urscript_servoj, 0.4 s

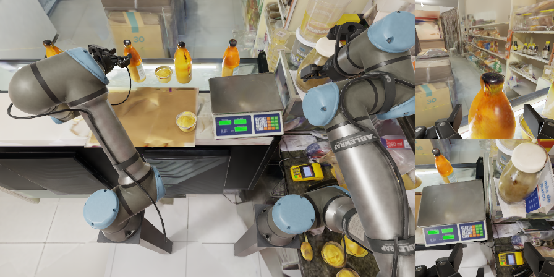R joints -74 -53 -111 -78 82 14, 371 -376 424, 50 -2 -87, -1 -100 2, 88. L joints -55 -128 -108 30 37 21, 749 398 198, 90 -37 -24, -38 -93 0, 88. Camera -170 -32 956, 51 1 -86, 2 -100 1
servoj([-1.2881, -0.9315, -1.9397, -1.3604, 1.4369, 0.2463]) # right
rq_move(0) # right
servoj([-0.9648, -2.2365, -1.8799, 0.5216, 0.6459, 0.3742]) # left
rq_move(0) # left

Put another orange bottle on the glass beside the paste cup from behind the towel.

servoj([-1.0408, -2.3648, -1.7310, 0.5319, 0.6990, 0.3342]) # left
